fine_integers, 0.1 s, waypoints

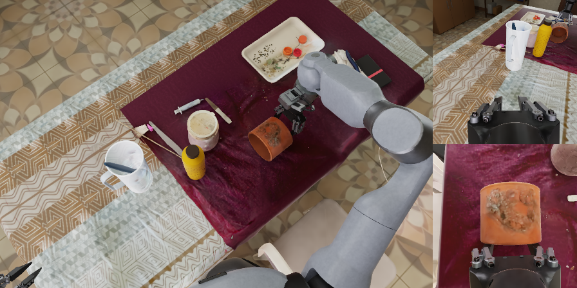R 485 -371 60, -7 19 -98, 94 34 0, 66. L 280 416 218, 50 -59 -63, -70 -70 11, 31. Camera 99 -5 1158, 35 -12 -93, -32 -95 0
48476,-37068,6040,-17035,-24268,-1725,6630,27951,41649,21759,23502,-9022,10442,3088

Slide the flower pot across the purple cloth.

47734,-35463,6100,-16917,-24236,-1759,6604,27963,41299,22121,23319,-9207,10294,2975
